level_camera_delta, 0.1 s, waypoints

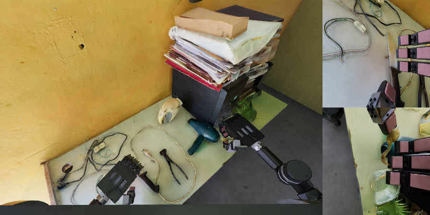R 355 760 446, -85 49 20, 33 21 92, 20, tips -24 92 161, -20 121 149, -34 134 119, -37 151 93. L -147 825 238, 83 56 1, 13 -17 -98, 59, tips -24 -98 158, -22 -158 170, -28 -179 146, -26 -199 119. Base. Camera 901, 0 75 67, 100 0 0

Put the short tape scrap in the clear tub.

R551506551499494500499t500500500i500500500m500500500r501500500 L500499500501501501499t501499499i500500500m500500500r501499500
